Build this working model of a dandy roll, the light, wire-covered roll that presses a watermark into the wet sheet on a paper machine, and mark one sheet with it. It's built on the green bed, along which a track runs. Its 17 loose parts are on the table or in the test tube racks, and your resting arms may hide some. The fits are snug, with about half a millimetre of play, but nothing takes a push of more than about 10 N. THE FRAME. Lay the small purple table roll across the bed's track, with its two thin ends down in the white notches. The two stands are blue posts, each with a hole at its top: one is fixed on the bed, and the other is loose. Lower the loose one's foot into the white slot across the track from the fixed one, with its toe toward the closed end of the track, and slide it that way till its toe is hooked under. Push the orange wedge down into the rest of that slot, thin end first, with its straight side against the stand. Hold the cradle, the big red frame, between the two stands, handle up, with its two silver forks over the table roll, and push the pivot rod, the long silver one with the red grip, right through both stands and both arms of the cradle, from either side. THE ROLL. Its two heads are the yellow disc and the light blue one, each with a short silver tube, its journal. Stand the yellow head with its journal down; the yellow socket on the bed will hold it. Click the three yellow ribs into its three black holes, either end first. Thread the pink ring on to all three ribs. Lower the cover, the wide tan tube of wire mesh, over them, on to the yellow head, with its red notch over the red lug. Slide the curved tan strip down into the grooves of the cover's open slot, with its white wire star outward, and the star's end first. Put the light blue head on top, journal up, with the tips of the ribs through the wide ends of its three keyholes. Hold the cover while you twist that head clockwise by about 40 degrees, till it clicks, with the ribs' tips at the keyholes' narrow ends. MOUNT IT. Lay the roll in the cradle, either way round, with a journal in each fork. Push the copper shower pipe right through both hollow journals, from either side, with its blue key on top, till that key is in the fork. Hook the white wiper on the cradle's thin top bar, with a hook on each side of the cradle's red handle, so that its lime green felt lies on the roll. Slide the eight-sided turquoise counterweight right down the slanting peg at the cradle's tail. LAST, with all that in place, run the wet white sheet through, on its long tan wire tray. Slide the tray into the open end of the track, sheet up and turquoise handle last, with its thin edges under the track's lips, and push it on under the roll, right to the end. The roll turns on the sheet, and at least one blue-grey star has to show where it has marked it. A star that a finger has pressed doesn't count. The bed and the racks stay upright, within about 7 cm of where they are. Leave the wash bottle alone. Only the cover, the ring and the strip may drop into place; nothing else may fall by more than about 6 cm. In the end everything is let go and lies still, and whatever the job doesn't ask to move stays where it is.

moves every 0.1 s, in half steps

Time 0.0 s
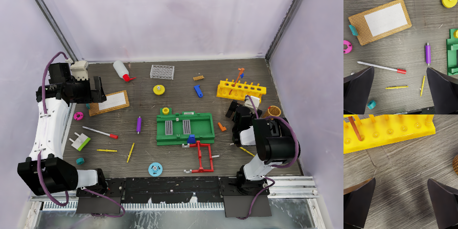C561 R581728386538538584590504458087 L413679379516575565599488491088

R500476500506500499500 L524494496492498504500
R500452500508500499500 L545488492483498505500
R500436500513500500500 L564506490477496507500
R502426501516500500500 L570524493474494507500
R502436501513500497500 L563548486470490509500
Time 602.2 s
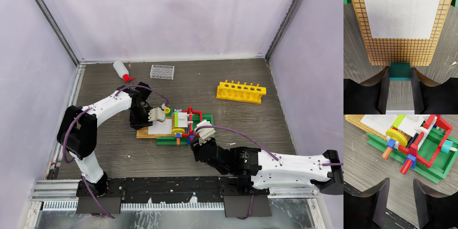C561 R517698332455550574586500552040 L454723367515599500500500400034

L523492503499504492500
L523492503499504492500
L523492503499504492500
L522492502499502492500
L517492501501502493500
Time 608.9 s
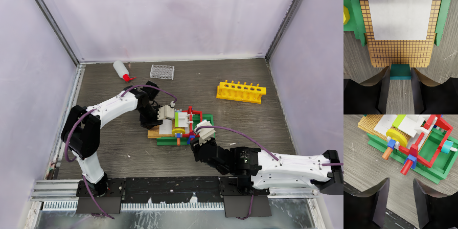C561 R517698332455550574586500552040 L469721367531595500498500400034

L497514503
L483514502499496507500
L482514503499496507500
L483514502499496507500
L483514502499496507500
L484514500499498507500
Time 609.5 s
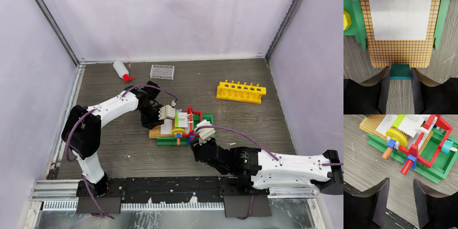C561 R517698332455550574586500552040 L470721367532595500498500400034

L487512500499498507514
L486510501499498507506
L480508499499498507500
L472498493499500507500
L465492492499500507500
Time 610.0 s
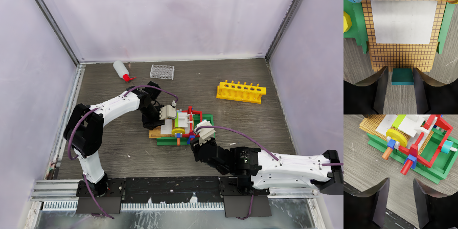C561 R517698332455550574586500552040 L471724368532595500500500400041

L457492493499500507500
L452492492499500507500
L452490492501502508500
L454488493504504508500
L454484493505504507500
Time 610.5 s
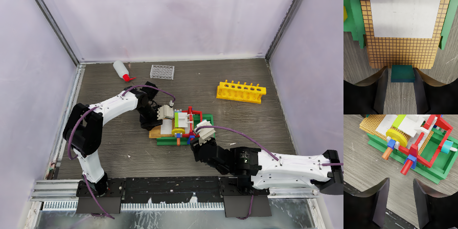C561 R517698332455550574586500552040 L468725367531595498502497400041

L452482492505506507500
L457476493506506505500
L467474494506506505500
L471474494506506505500
L474474494506504505500
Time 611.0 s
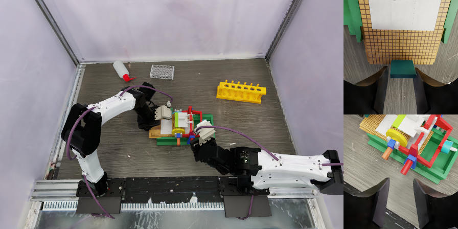C561 R517698332455550574586500552040 L465726367531595498502497400041

L474474494506504505500
L474474494506504505500
L477476494506504505470
L482484493503504505470
L489496494499502504478
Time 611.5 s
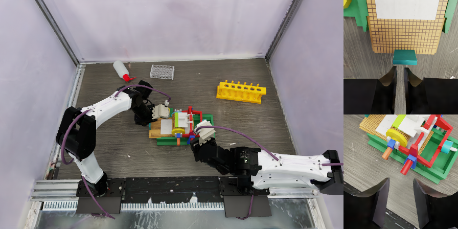C561 R517698332455550574586500552040 L462721368530595502500503400012

L494508488495502503500
L497510487493500502500
L500510490494500501500
L503508493
L504506495
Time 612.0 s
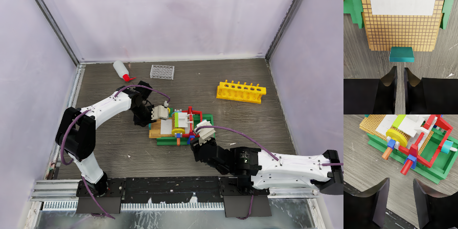C561 R517698332455550574586500552040 L461722367529596501499501400011

L505506497
L504506498
L504506498
L503506497
L503506497
L504504498
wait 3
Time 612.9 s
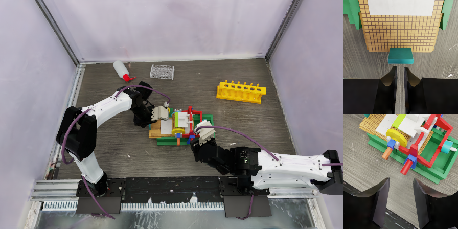C561 R517698332455550574586500552040 L461723367529596500499500400011

hold
hold
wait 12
L506496502
L512494502
L516494503
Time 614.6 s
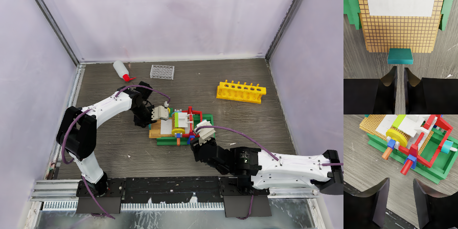C561 R517698332455550574586500552040 L461723367529596500500499400011

L522494502
L526496503
L524498502
L524498502
L524498502
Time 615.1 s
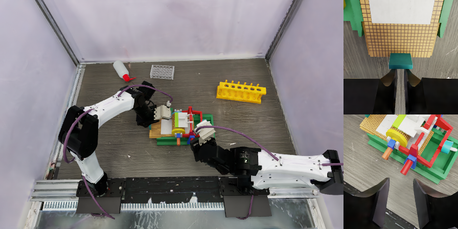C561 R517698332455550574586500552040 L464722367529596500500499400011

L524498502
L526498500
L527498501
L526498503
L526498503
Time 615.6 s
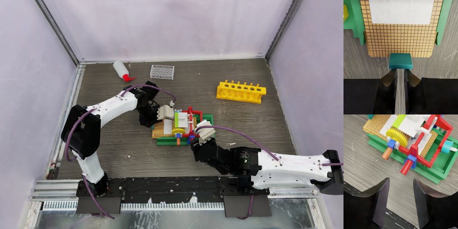C561 R517698332455550574586500552040 L468722367530596499500499400011

L526500503
L524500502
L526498503
L526498503
L525498505
